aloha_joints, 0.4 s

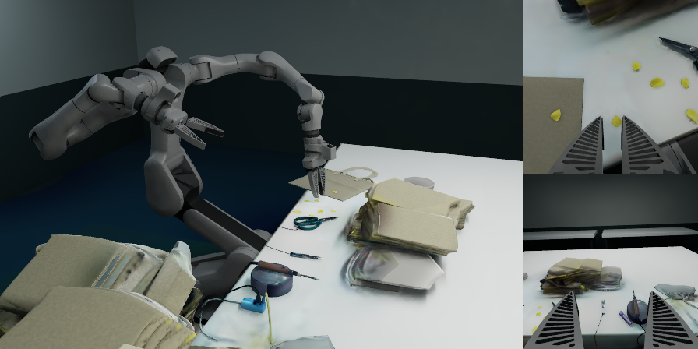R joints -136 -30 103 -167 135 -57 -37, 352 -334 385, 93 0 -38, -1 -100 -3, 119. L joints -15 39 120 -79 -128 55 24, 571 198 33, 16 -6 -99, -37 -93 0, 31. Camera 997 -1668 808, -32 88 -34, 94 34 0
[-0.270, 0.682, 2.098, -1.383, -2.238, 0.966, 0.418, 0.26, -2.378, -0.527, 1.800, -2.921, 2.361, -0.999, -0.648, 0.99]

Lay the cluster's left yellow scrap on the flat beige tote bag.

[-0.261, 0.674, 2.097, -1.390, -2.239, 0.956, 0.425, 0.27, -2.378, -0.527, 1.800, -2.921, 2.361, -0.999, -0.648, 0.99]
